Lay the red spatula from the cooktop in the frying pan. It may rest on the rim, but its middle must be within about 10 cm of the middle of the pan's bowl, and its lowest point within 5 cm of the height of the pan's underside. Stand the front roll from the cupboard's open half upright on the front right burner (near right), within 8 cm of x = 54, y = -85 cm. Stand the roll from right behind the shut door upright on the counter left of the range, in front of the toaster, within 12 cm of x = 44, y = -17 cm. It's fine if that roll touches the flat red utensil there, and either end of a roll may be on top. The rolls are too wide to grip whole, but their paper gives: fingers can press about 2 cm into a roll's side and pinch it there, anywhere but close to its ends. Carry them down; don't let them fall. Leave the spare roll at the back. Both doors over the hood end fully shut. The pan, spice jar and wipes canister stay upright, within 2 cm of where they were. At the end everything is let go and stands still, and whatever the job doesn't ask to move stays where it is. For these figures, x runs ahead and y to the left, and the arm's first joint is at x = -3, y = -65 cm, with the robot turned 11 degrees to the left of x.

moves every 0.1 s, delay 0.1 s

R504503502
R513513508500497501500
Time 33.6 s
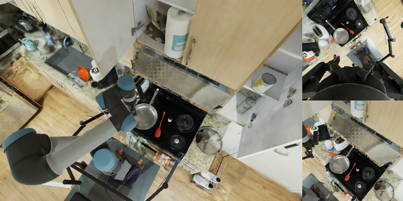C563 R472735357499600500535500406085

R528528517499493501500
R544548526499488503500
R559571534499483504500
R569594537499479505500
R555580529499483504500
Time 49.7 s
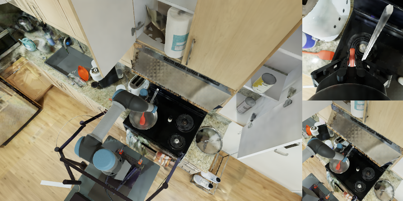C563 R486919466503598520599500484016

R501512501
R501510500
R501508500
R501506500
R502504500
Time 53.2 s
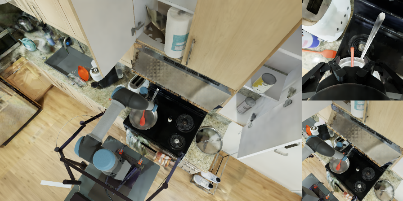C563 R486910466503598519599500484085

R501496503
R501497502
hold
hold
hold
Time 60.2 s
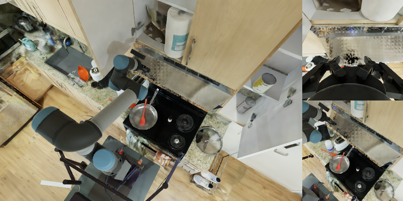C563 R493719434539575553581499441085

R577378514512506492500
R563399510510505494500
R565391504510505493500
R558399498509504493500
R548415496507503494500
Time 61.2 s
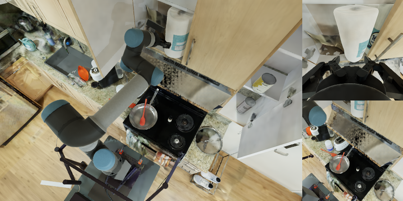C563 R520671435551561560577500436085

R505503500
R504504500
R503503500
R501502500
hold
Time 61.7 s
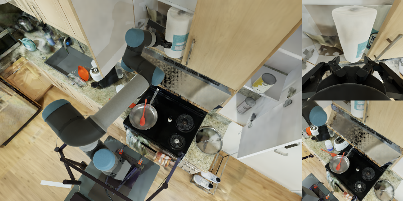C563 R521671435551561560576500435085

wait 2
R504501504
R509500508
R513500511
R516499513
R517499513
R516498513
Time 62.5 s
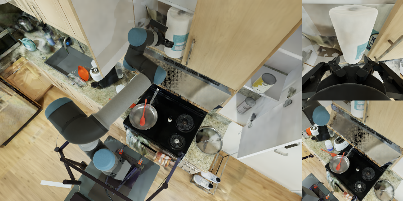C563 R524672437551561560576500435085

R515498513
R513498513
R512498512
R510499511
R509499510
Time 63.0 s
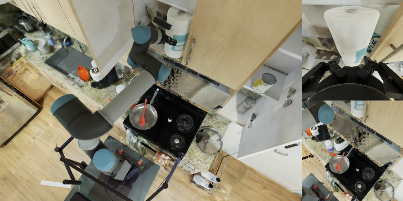C563 R529672441552561560576500435085

R508499509
R507498509
R506498507
R505498506
R505498506
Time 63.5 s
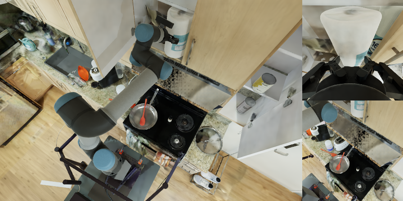C563 R531672444552561560576500435085

R504499506
R504499505
R504499505
R502499504
R502498504
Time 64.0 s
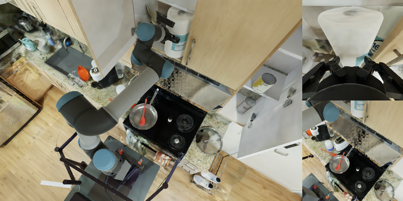C563 R533672445552561560576500435085

R502498503
R502498503
R502499504
R502499503
R501499502
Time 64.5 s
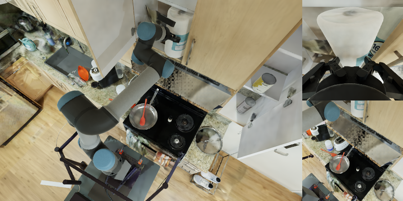C563 R534672446552561560576500435085

hold
R500499501500500501460
R500499501500500501460
R500499501500500501460
hold
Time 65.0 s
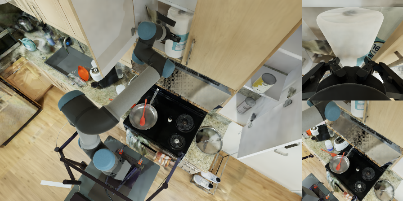C563 R534672446551561560576500435077

R499500500500500500460
R500500500500500500460
R500500500500500500460
R500500500500500500460
R500500500500500500460
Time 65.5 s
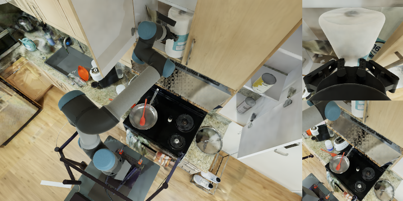C563 R534671446551562560576500435042

R500500500500500500460
R500500500500500500460
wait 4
R500497500
R500493500
R500493500
R500493500
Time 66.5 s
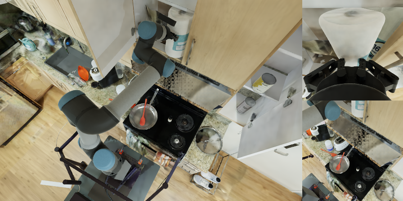C563 R534671446551562560576500435042

R500495500
R500496500
R500497500
R499497499
R499497499
R499498499
R499498499
R499498499
R499498500
R500498500
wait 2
R498498498
R497498497
R495497494
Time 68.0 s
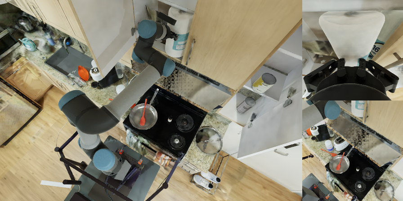C563 R534670446551562560576500435041

R494498492
R492498490
R490499488
R489500485
R487500483
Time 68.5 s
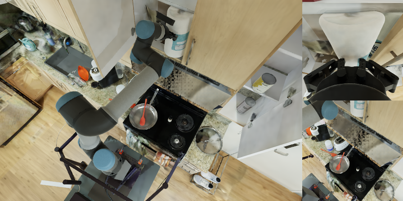C563 R531668444551561560576500435041

R490501486
R489501486
R489502485
R488502483
R487502482
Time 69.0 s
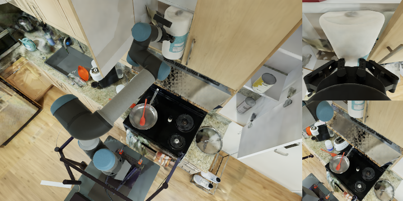C563 R528668440551561560576500435041

R486502481
R486502481
R486502482
R487503482
R488503484
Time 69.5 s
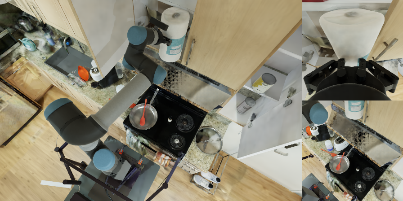C563 R523668434551561560576500435041

R489503485
R490503486
R491503488
R491500487
R490497486
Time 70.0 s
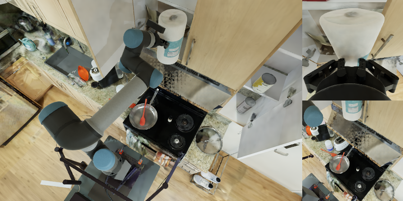C563 R519668430551561560576500435041

R489494485
R488492484
R489493485
R492495489
R495498492
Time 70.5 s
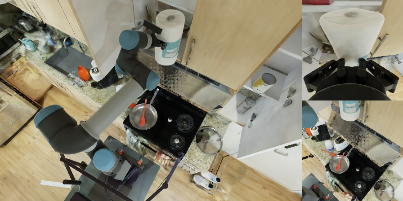C563 R516665426551561560576500435041

R497501496
R499502498
R500503499
R500504499
R500504499
R501503500
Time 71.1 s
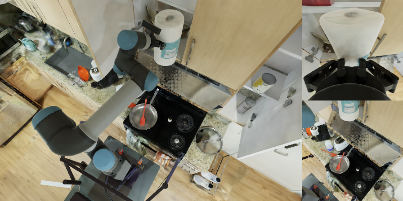C563 R515664424551561560576500435041

R501502500
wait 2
R499501496500501499490
R495503483500504498490
R490508463501508496490
R483513440502513494490
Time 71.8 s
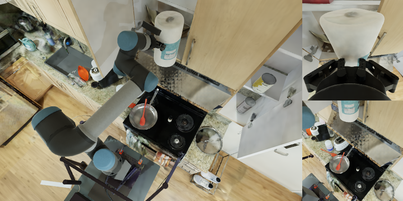C563 R515666423552562559575499434041

R476520418503518492490
R470529400505522491490
R465538387506524489490
R463545381507526489490
R471537408505520491490
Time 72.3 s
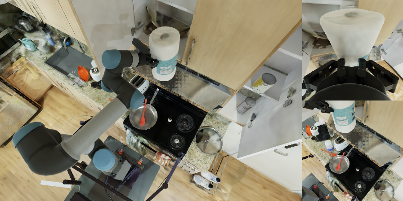C563 R507673399567555550562496422041

R471540411506519492490
R473540418506518492490
R475539425506516493490
R480533439505513494490
R486523459503509496490
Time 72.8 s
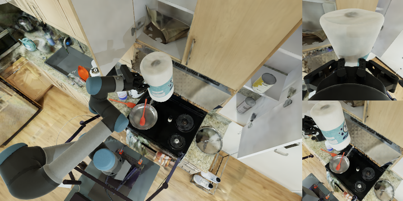C563 R497686369581546536543496410041

R491514476502505497490
R496507487501503498490
R498502494
R499500497
hold
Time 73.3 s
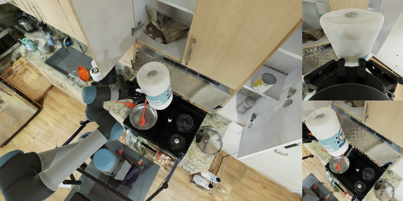C563 R495690363584544533539496408041

hold
hold
hold
R508510503499501502490
R529539507496502505490
R559582508492505509490
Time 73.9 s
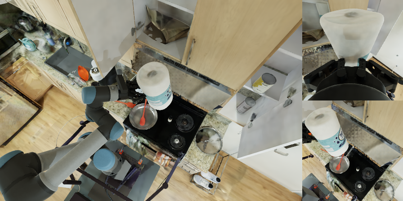C563 R495691363584543533538496408041

R589631499489507515490
R578617496490506513490
R558590493493505511490
R563612477493506514490
R567641457493508518490
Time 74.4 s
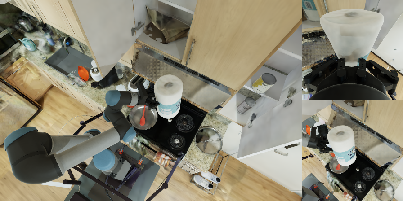C563 R514719364580555524534493406041

R556623460494507516490
R540594467496505512490
R533605454497506515490
R526614444499507517490
R520596451499506514490
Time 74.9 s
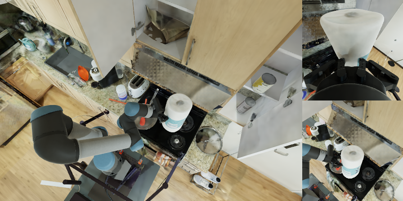C563 R530755351571568516528493404041

R513594449501506514490
R505573458501505511490
R502551470501504508490
R500533481501502506490
R500518489500501504490
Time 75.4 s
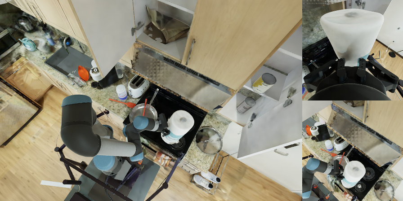C563 R533778338563576513523497403041

R500510494
R500506497
R500504498
R500503499
R500502499
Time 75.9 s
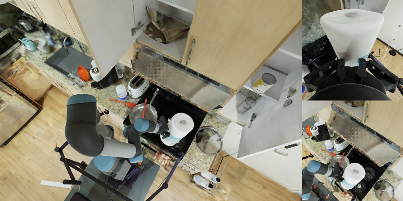C563 R533780337562577513523497403041

hold
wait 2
R502500501
R508501503501500499490
R516504506
R527508509501500497490
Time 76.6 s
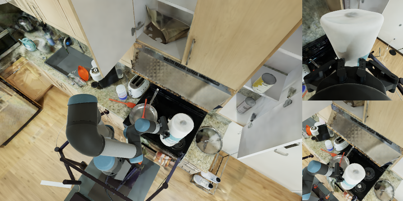C563 R533781337561578513523497403041

R538514513501500497490
R547521517501499496490
R555530521502499495490
R561540524502498495490
R564552526502498495490
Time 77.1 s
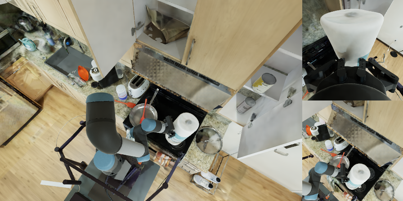C563 R547788341564576514524498403041

R564565528502498494490
R560578529502498494490
R554590530502498494490
R546602529503498494490
R535611527503498493490
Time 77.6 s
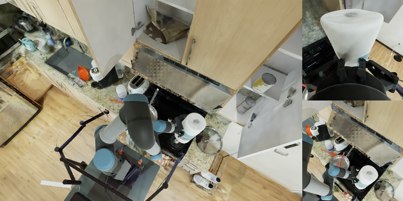C563 R565810348567572516526498403041

R523618524503498493490
R510623521503497493490
R497624518503497494490
R484622514503497494490
R473618510503498495490
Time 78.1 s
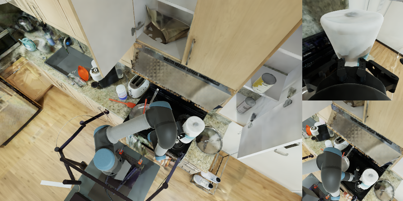C563 R571842354571568520528499404041

R465610507503498495490
R460600504502498495490
R458587501502498496490
R459573499502499496490
R464557498502499497490
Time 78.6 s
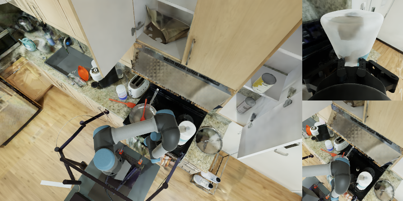C563 R562875356574564523530499405041

R472540499
R482525500
R489514501
R494506501
R497502502
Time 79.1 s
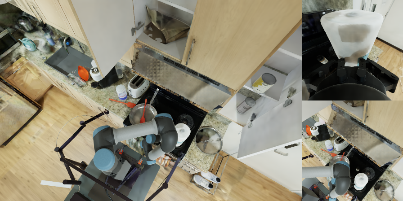C563 R554887355575562524530500405041

R499500502
R499500502
hold
hold
R500505501
R500511500
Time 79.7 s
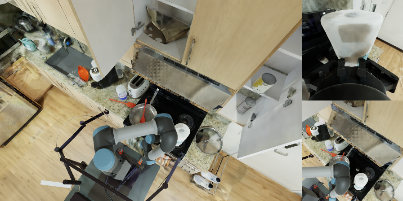C563 R553887355575562524530500405041

R500517500
R500519499
R500518499
R500516499
R500514499
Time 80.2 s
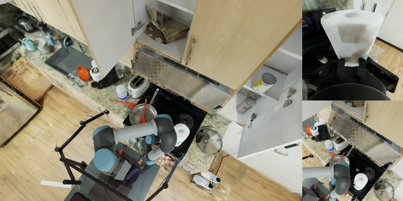C563 R553892356575561524530500405041

R501512499
R501511499
R500510499
R500507499
R500505499
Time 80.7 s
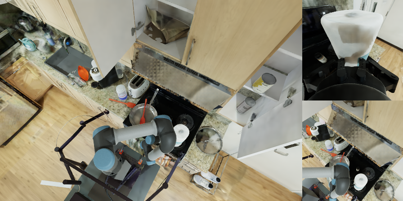C563 R553895356575561524531500405041

R500503499499500500540
R500502499499500500540
R500502499499500500540
R500501499499500500540
R500501499500500500537
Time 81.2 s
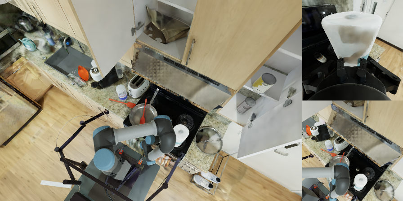C563 R553896356575561524530500405055

R500501500500500501522
R500501500500500501507
hold
hold
hold
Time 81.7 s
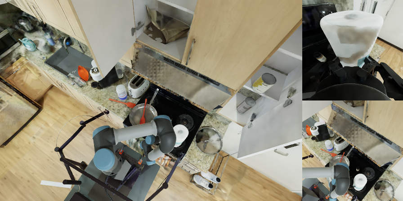C563 R553896355575562524531500405085

hold
R501498500
R502498500
R502498500
R502498500
R496497498
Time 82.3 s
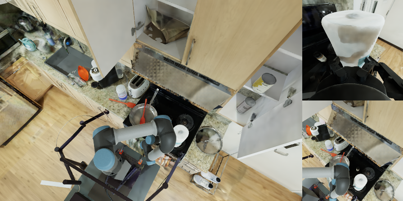C563 R553896355575562524531500405085

R490494496
R485492494
R482491493
R481491493
R483487494
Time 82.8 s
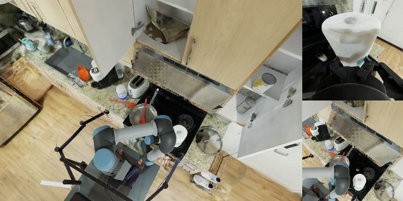C563 R550894354575562524530500405085

R485484495
R487481496
R489479496
R489478497
R490477497
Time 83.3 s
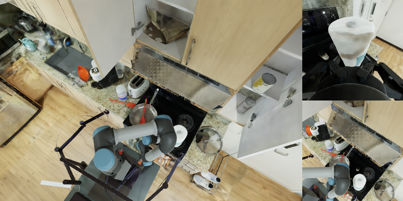C563 R546889353575562524530500405085

R490478497
R491477497
R493477498
R494476498
R495476498
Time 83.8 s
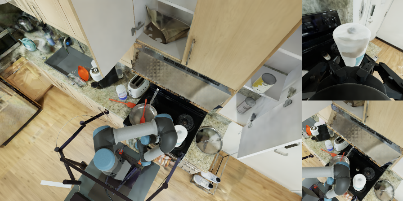C563 R543883352575562524530500405085

R496476498
R497482499
R498488499
R498493500
R499497500
